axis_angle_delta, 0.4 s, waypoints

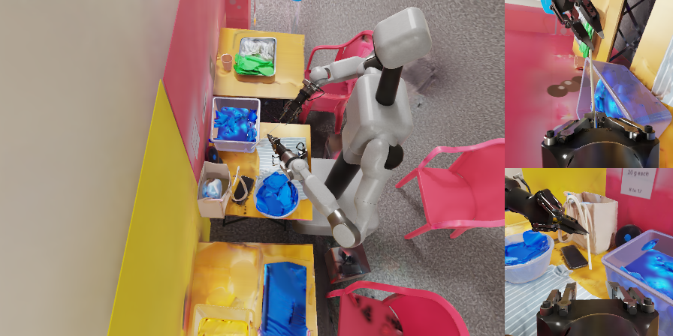R 353 -169 247, 57 67 -47, 76 -65 0, 42. L 430 -65 268, 48 -81 -35, -22 27 -94, 3. Camera 468 826 1669, 2 -45 -89, -100 -6 1

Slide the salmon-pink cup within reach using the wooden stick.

right position: 0.0 0.0 0.0; rotation: -0.89 0.02 -0.46 0.1; gripper: 4.1
left position: 0.1 -0.2 -0.3; rotation: 0.82 0.05 -0.57 0.4; gripper: 0.0
